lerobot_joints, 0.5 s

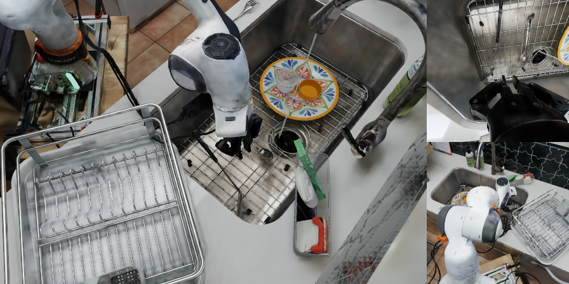R joints -27 19 -10 -123 5 156 13, 501 -388 -52, 18 -16 -97, 80 59 5, 26. Camera 392 -792 777, 4 47 -88, 100 -7 1
{"j1.pos": -26.8, "j2.pos": 19.1, "j3.pos": -10.5, "j4.pos": -122.6, "j5.pos": 5.1, "j6.pos": 156.2, "j7.pos": 12.9, "grip.pos": 29}

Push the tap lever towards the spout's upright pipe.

{"j1.pos": -29.5, "j2.pos": 12.8, "j3.pos": -8.1, "j4.pos": -112.7, "j5.pos": 7.3, "j6.pos": 151.7, "j7.pos": -5.2, "grip.pos": 0}
